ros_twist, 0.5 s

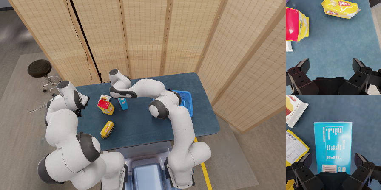R 591 178 135, 0 0 -100, 36 -93 0, 85. L 401 434 272, 0 0 -100, -95 32 -1, 85. Camera -151 6 1261, 55 -2 -84, -8 -100 -2

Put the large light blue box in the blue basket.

right_twist: {linear: {x: 0.000, y: -0.001, z: -0.001}, angular: {x: -0.01, y: 0.00, z: 0.00}}
right_gripper: {position: 0.045}
left_twist: {linear: {x: 0.000, y: 0.000, z: 0.000}, angular: {x: 0.00, y: 0.00, z: 0.00}}
left_gripper: {position: 0.085}
